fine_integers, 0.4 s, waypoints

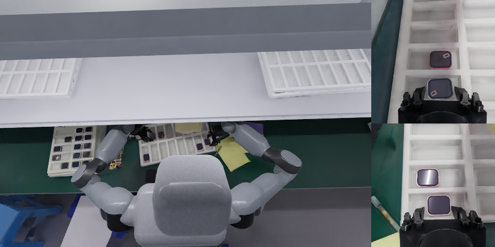R 422 -179 23, -5 30 -95, 98 19 1, 58. L 473 218 21, 8 -39 -92, -98 -18 -1, 61. Camera 6 -33 1343, 39 1 -92, -2 -100 -2
42168,-17906,2332,-18411,-22260,-2964,5840,47303,21785,2107,21857,-18272,4617,6072

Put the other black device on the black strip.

42180,-17933,2315,-18407,-22256,-2972,5799,47303,21827,1841,21812,-18242,4660,5749
